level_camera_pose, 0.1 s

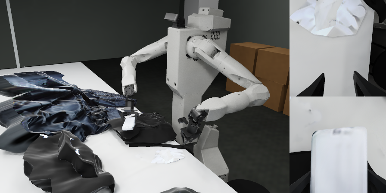R -103 772 1599, -1 90 -43, -100 3 9, 74. L 240 760 1334, -17 94 29, 86 0 51, 42. Camera 927, 0 34 94, 100 0 0
R474693650499590457400503509074 L560690584483594529586500551042

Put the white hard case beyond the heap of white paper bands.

R480702622499590457400502505033 L560690584483594529586500551044
